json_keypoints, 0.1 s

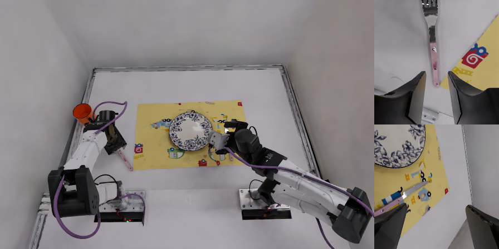R 246 -156 173, 79 41 -46, 58 -26 77, 85. L 213 325 79, 26 18 -95, 58 -81 1, 33. Camera -159 16 960, 49 0 -87, -2 -100 -1
{"right": {"points": [151.5, -205.4, 228.4, 215.4, -142.3, 132.9, 276.8, -169.8, 214.1]}, "left": {"points": [181.8, 303.7, 192.5, 228.8, 303.8, 79.0, 198.2, 346.7, 78.6]}}

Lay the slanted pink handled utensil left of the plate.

{"right": {"points": [144.1, -239.3, 241.5, 202.6, -174.8, 142.2, 270.3, -238.0, 202.3]}, "left": {"points": [178.7, 304.1, 189.4, 223.2, 304.2, 74.9, 192.1, 346.3, 74.9]}}
